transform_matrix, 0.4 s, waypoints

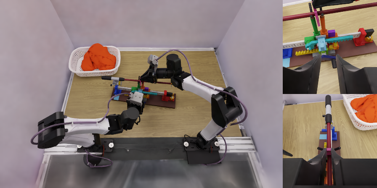R 328 35 220, 14 97 -19, 99 -14 0, 9. L 215 50 170, 93 -33 -17, -33 -94 0, 31. Camera -183 49 938, 49 -1 -87, -1 -100 1
right matrix: 0.029 0.990 0.139 0.328 0.192 -0.141 0.971 0.035 0.981 -0.001 -0.194 0.220; gripper: 0.009
left matrix: 0.155 -0.333 0.930 0.215 -0.059 -0.943 -0.328 0.050 0.986 -0.004 -0.166 0.170; gripper: 0.031

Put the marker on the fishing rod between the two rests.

right matrix: 0.040 0.990 0.136 0.328 0.194 -0.141 0.971 0.034 0.980 -0.013 -0.197 0.219; gripper: 0.021
left matrix: 0.157 -0.333 0.930 0.215 -0.058 -0.943 -0.328 0.050 0.986 -0.002 -0.168 0.170; gripper: 0.032
